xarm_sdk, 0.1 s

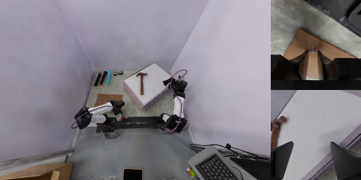R 341 -351 252, 93 15 -33, -4 -85 -52, 87. L 121 202 23, -2 0 -100, -50 87 1, 19. Camera -170 18 977, 51 -3 -86, -2 -100 3
right.set_servo_cartesian([341.5, -350.7, 252.0, -122.0, -52.1, -54.3])
right.set_gripper_position(850)
left.set_servo_cartesian([121.1, 201.8, 22.9, 179.4, -1.0, -150.1])
left.set_gripper_position(190)

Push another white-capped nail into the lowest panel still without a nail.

right.set_servo_cartesian([341.6, -350.7, 252.3, -122.0, -52.2, -54.3])
left.set_servo_cartesian([122.1, 199.0, 19.5, 179.9, -1.2, -150.1])
left.set_gripper_position(186)
